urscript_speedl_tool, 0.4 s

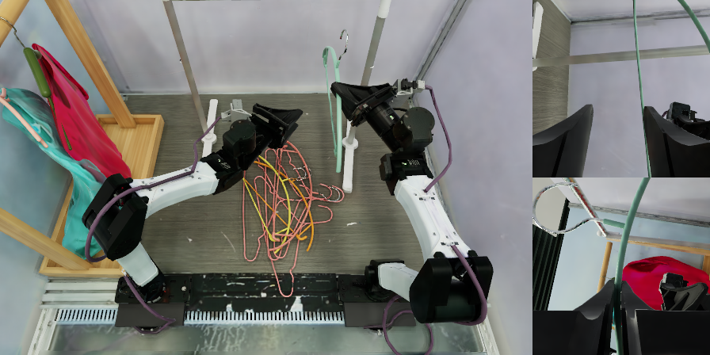R 150 522 523, -55 -21 81, -9 98 19, 7. L 61 648 542, 55 7 83, 13 -99 0, 50. Camera 941, -1 87 49, 100 1 0

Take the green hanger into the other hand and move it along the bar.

speedl(in_tool([0.076, -0.092, -0.013, -0.01, -0.01, -0.02]), a=5) # right
rq_move(255) # right
speedl(in_tool([0.002, 0.000, -0.001, 0.00, 0.00, 0.00]), a=5) # left
rq_move(109) # left
